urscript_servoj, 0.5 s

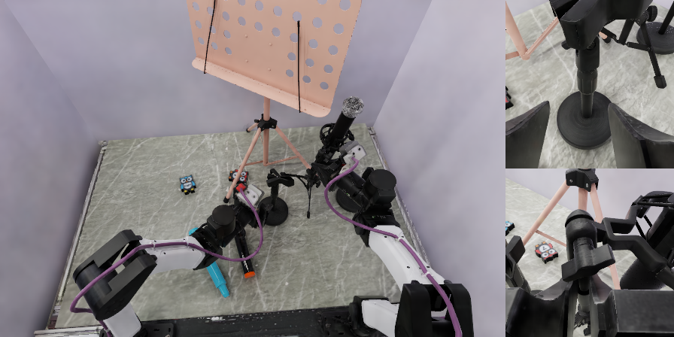R joints -3 71 36 36 -39 -4, 381 -222 260, 81 59 2, 58 -81 8, 10. L joints -50 103 45 50 -7 0, 335 -64 148, 73 -67 -13, -68 -73 -1, 58. Camera -84 -25 924, 57 -2 -82, -6 -100 -2
servoj([-0.0598, 1.2410, 0.6199, 0.6332, -0.6833, -0.0669]) # right
rq_move(226) # right
servoj([-0.8792, 1.8030, 0.7907, 0.8732, -0.1289, 0.0021]) # left
rq_move(85) # left

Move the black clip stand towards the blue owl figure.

servoj([-0.0527, 1.3403, 0.5259, 0.7179, -0.6877, -0.0817]) # right
rq_move(255) # right
servoj([-0.8832, 1.8030, 0.7977, 0.8878, -0.1280, 0.0014]) # left
